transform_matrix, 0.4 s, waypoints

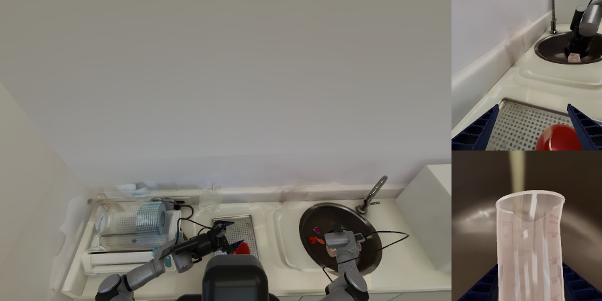R 412 -629 -117, 24 -47 -85, -96 -21 -16, 64. L 397 -49 149, 44 -86 -25, -90 -42 -12, 89. Camera -86 -21 1191, 69 1 -72, -2 -100 -3
right matrix: 0.105 -0.965 0.242 0.412 -0.856 -0.212 -0.472 -0.629 0.507 -0.157 -0.848 -0.117; gripper: 0.064
left matrix: 0.001 -0.900 0.436 0.397 -0.280 -0.419 -0.864 -0.049 0.960 -0.122 -0.253 0.149; gripper: 0.089

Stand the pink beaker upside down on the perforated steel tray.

right matrix: 0.106 -0.965 0.241 0.413 -0.855 -0.212 -0.473 -0.630 0.507 -0.156 -0.848 -0.116; gripper: 0.057
left matrix: 0.000 -0.900 0.436 0.397 -0.281 -0.419 -0.863 -0.049 0.960 -0.122 -0.253 0.149; gripper: 0.088
